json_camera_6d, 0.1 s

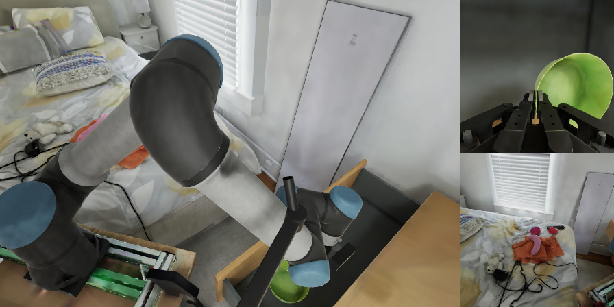R 216 343 735, -21 82 54, -77 21 -61, 3. Camera 752, 0 -74 -67
{"arm": {"position": [0.216, 0.343, 0.735], "rotation": [0.605, 0.541, -0.584, -0.769, 0.205, -0.606], "gripper": 0.003}}

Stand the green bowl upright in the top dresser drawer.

{"arm": {"position": [0.215, 0.397, 0.785], "rotation": [0.605, 0.539, -0.586, -0.769, 0.203, -0.607], "gripper": 0.000}}
